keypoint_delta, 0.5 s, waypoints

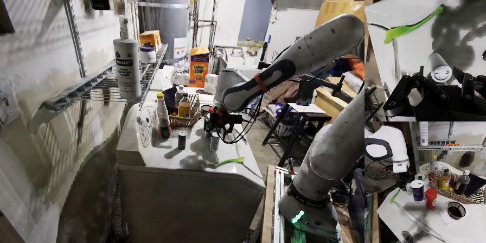R 201 553 758, 0 100 0, -100 0 6, 68. Camera 621, 3 53 85, 100 -6 0

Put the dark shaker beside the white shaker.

R450439498501500499501500499
